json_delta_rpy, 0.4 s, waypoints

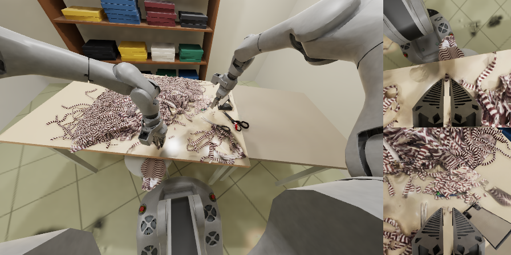R 644 -285 64, 15 14 -98, 66 -75 0, 29. L 397 89 15, 2 -1 -100, 38 92 0, 17. Base. Head -10 51. Camera 47 13 592, 61 -16 -77, -15 -98 9

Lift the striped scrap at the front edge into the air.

{"right": {"position": {"x": 0.1, "y": 0.2, "z": 0.0}, "rotation": {"roll": 0.1, "pitch": 0.0, "yaw": 0.0}, "grip": 0.25}, "left": {"position": {"x": 0.8, "y": 1.3, "z": -0.1}, "rotation": {"roll": -0.1, "pitch": -0.3, "yaw": 0.1}, "grip": 0.04}}
